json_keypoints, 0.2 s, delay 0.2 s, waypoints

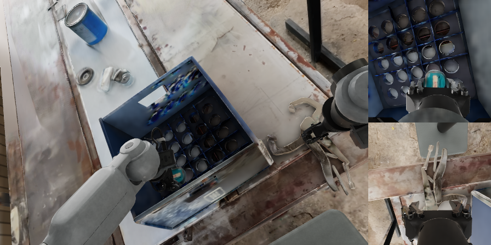R 367 -283 88, 26 9 -96, 10 99 12, 84. L 511 148 77, 17 4 -98, -96 25 -16, 56. Camera 120 -111 863, 57 16 -81, -40 -81 -44
{"right": {"points": [336.6, -294.3, 203.9, 362.0, -334.3, 82.1, 372.7, -232.0, 94.8]}, "left": {"points": [489.9, 143.0, 195.1, 474.4, 157.0, 70.9, 547.4, 138.2, 83.1]}}

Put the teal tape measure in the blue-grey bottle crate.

{"right": {"points": [336.8, -294.3, 204.5, 362.4, -335.1, 82.8, 373.2, -232.1, 95.3]}, "left": {"points": [488.3, 143.7, 173.0, 489.0, 153.8, 51.7, 528.5, 143.4, 58.1]}}
